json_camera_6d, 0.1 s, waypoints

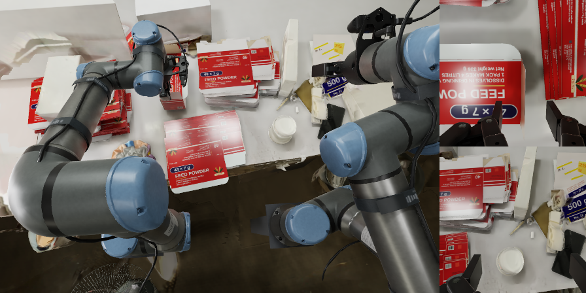R 295 -195 636, -5 -21 98, 100 -5 4, 87. L -200 -211 946, 0 31 95, 7 95 -31, 48. Camera 979, 0 -32 -95
{"right": {"position": [0.295, -0.195, 0.636], "rotation": [-0.041, -0.977, -0.208, 0.998, -0.051, 0.041], "gripper": 0.087}, "left": {"position": [-0.200, -0.211, 0.946], "rotation": [0.998, -0.063, 0.017, 0.065, 0.948, -0.312], "gripper": 0.048}}

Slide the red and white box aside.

{"right": {"position": [0.295, -0.195, 0.636], "rotation": [-0.041, -0.977, -0.208, 0.998, -0.051, 0.041], "gripper": 0.087}, "left": {"position": [-0.200, -0.205, 0.966], "rotation": [0.997, -0.078, 0.021, 0.081, 0.946, -0.315], "gripper": 0.048}}
